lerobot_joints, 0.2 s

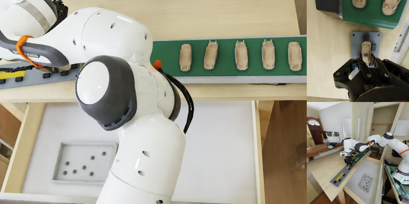R joints -38 65 76 -88 -64 103 -38, 672 155 28, 0 0 -100, -99 15 0, 33. Camera -48 -193 848, 52 6 -85, -17 -97 -17
{"j1.pos": -38.3, "j2.pos": 64.9, "j3.pos": 75.8, "j4.pos": -88.4, "j5.pos": -64.5, "j6.pos": 102.7, "j7.pos": -37.7, "grip.pos": 37}

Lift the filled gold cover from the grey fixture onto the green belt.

{"j1.pos": -38.4, "j2.pos": 62.4, "j3.pos": 78.1, "j4.pos": -86.4, "j5.pos": -61.9, "j6.pos": 99.2, "j7.pos": -39.2, "grip.pos": 17}
